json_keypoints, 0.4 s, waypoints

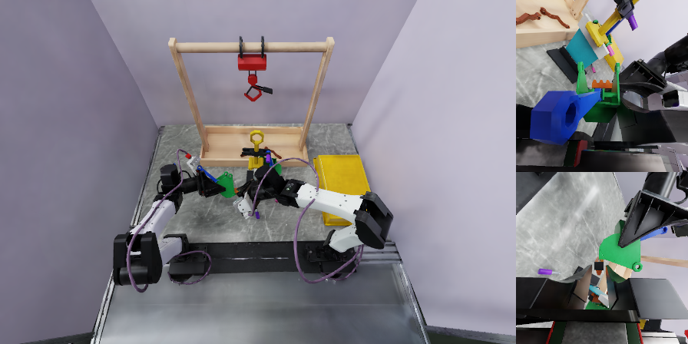R 198 66 186, 7 83 -55, 57 42 70, 30. L 231 152 188, 38 -91 -16, -58 -37 72, 70. Camera -184 0 968, 53 -1 -85, -1 -100 0
{"right": {"points": [190.1, -34.5, 252.2, 184.1, 55.3, 168.9, 212.6, 75.9, 203.9]}, "left": {"points": [185.6, 261.3, 207.3, 204.4, 135.2, 220.4, 256.8, 168.4, 155.2]}}

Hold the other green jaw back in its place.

{"right": {"points": [184.5, -35.5, 260.8, 178.9, 52.1, 175.1, 208.6, 74.0, 211.1]}, "left": {"points": [186.9, 262.6, 206.0, 221.3, 145.3, 202.2, 249.5, 164.6, 168.0]}}
